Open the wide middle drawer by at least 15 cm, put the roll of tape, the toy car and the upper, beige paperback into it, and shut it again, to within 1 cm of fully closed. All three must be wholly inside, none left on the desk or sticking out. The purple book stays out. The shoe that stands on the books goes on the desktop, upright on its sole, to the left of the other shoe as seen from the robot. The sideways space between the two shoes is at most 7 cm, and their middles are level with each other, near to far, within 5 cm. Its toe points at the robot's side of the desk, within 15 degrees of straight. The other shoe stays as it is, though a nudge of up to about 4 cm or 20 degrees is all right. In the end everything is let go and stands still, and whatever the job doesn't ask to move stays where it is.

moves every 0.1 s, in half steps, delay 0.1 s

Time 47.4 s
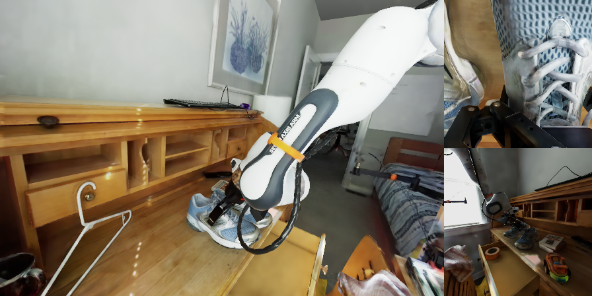C514 R505595382460589524447499415080e592460326

R466518518508496507490
R469514517506496506490
R469514517506494506490
R471514518506494506490
R470516519508494507490
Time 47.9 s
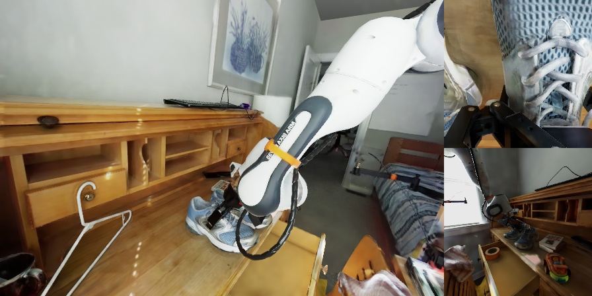C514 R505598382460589524447498415080e590462328

R472518520508496507490
R471514518509496505490
R471508516507496504490
R470502515506496506490
R470498515506494506490
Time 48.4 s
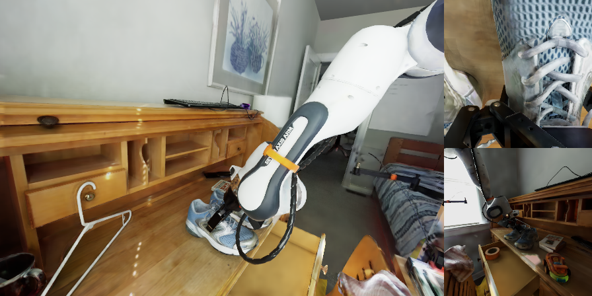C514 R505601382460588524447499415080e590464330

R470498515506494506490
R471500516507496504490
R476502515507496504490
R483504511505498504490
R490504505
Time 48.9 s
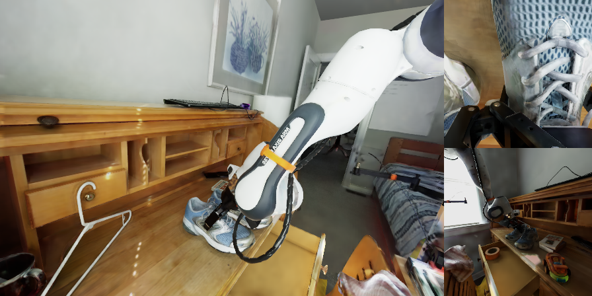C514 R502600384458587525448500414080e589465331

hold
hold
hold
hold
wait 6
R503498499500500500514
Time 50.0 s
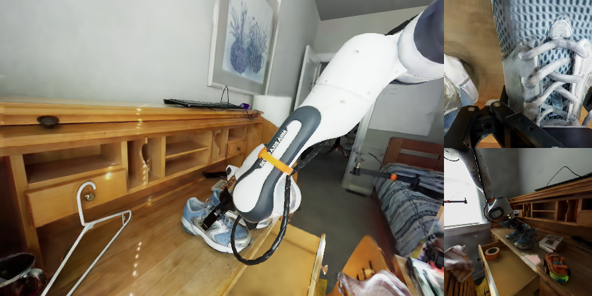C514 R501601385457586526449500414080e588466332

R503498499500500500509
R503498499500500500509
R505500498
R506502496
R506502496
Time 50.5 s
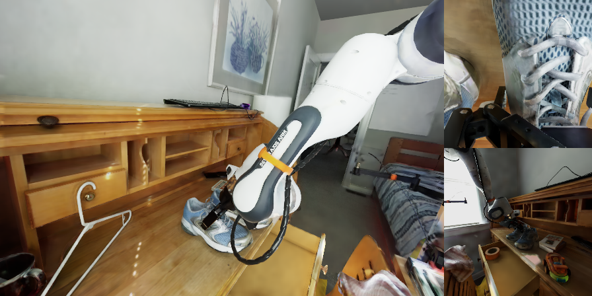C514 R500600385456586526449500414089e588466332

R506502496
R506502496
R506502496
R506502496
R503500497
R522462486
R540422476
R551384481
R557358488
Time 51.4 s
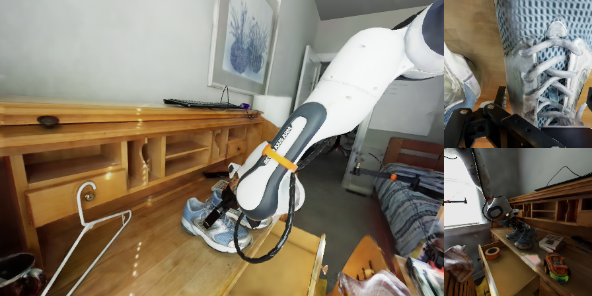C514 R502597384456586526449500414089e591463330

R546354520497500501500
R536360550499500502500
R520372572501498503500
R510384588
R501390597503496503500
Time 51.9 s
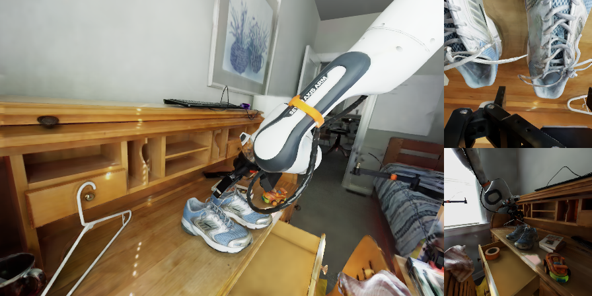C514 R508571390454585526449499414089e606449323

R490392602503496503500
R487424576
R485458545
R485486520
R485502507
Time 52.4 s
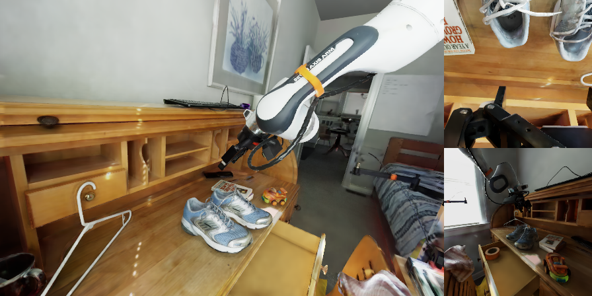C514 R510555403453584527450500413089e613445322

R485504506
R485504506
R485502507
R485502507
R489504507
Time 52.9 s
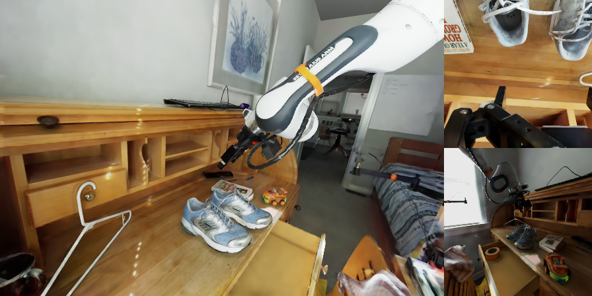C514 R509555403453584526451500413089e612445322

R494504506
R499504504
hold
hold
hold
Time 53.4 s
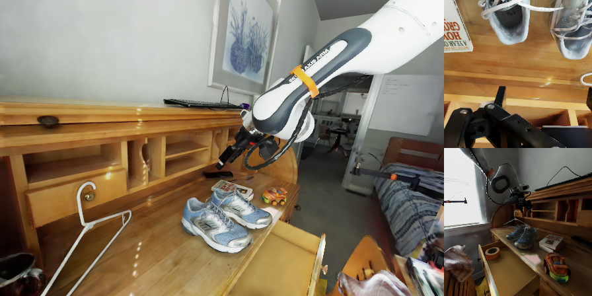C514 R507556404453584527451500413089e611446324

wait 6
R499500508e499502504
R493510533e485514520
R484528573499500502500e464534543
R473552616497502503500e443560569
R465580657496502505500e421590596
R462606686497500508500e410620615
R461626700499498510500e408646627
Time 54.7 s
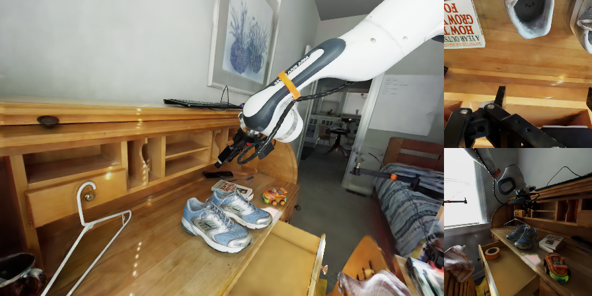C514 R506560418452584527451500413089e606452330

R463638703502496511500e416668628
R467642691506494515500e429678622
R470636674507492515500e444680608
R475622648509492516500e459670590
R478600619509492516500e472648571
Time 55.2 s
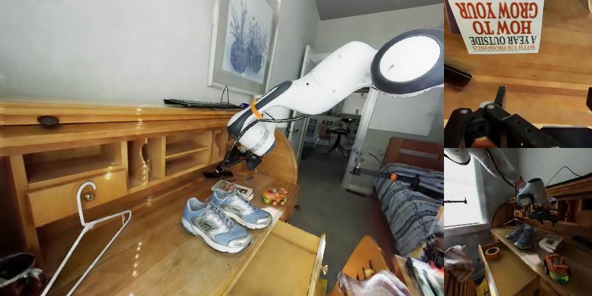C514 R505582449448581526454499411089e594475348

R479570586506496513500e483614549
R481542555505498510500e491576533
R482520534501500509500
R487508521499502508500
R493504515497502508500
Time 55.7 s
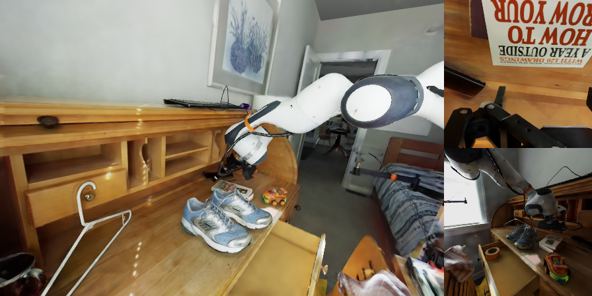C514 R503593460444578528458502409089e590491355

R500506513498502506500
R502510511498502506500
R505512510
R504510508
R499506502
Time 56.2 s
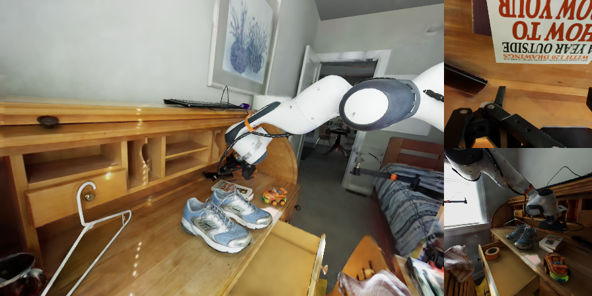C514 R503593462443577528457501410089e590492356

R496500499
R495496496
R497496497
hold
hold
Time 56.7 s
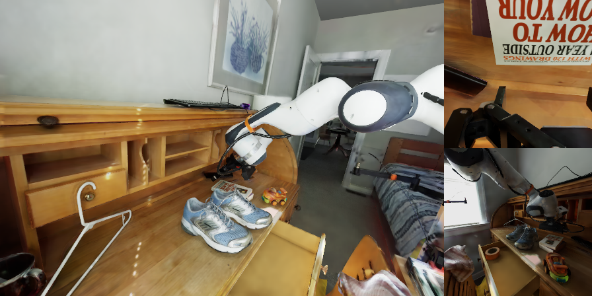C514 R502594462441576527457500410089e591493357

hold
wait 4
R487514506501502498472
R472528514501502498472
R469546517501502498476
R470562515499502497486
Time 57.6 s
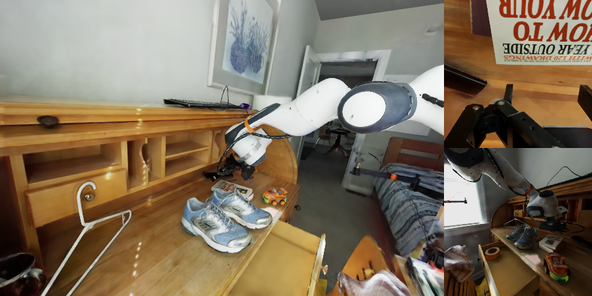C514 R501594463441576528457500410069e590495357

R489556507
R507542498
R522522493
R531506489
R544504483
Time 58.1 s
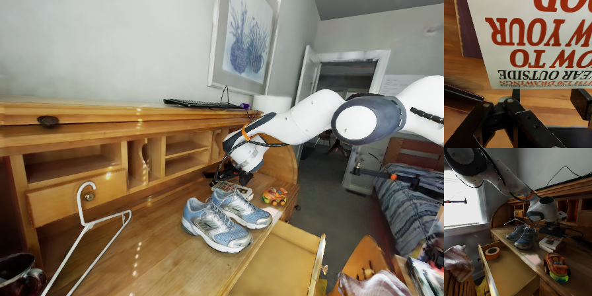C514 R500602463442576527457499410060e589500358

R555504474
R563504469
R568506462
R569508458
R570510456498500495500
